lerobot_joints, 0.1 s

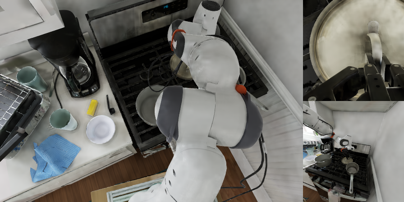R joints -28 34 1 -93 -1 127 -12, 613 -308 81, -1 2 -100, 25 97 1, 13. Camera 152 30 894, 33 -11 -94, -24 -97 2
{"j1.pos": -27.7, "j2.pos": 34.3, "j3.pos": 1.0, "j4.pos": -92.8, "j5.pos": -0.6, "j6.pos": 126.9, "j7.pos": -11.5, "grip.pos": 15}

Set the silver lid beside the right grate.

{"j1.pos": -27.7, "j2.pos": 34.3, "j3.pos": 1.1, "j4.pos": -92.8, "j5.pos": -0.7, "j6.pos": 126.8, "j7.pos": -11.6, "grip.pos": 0}
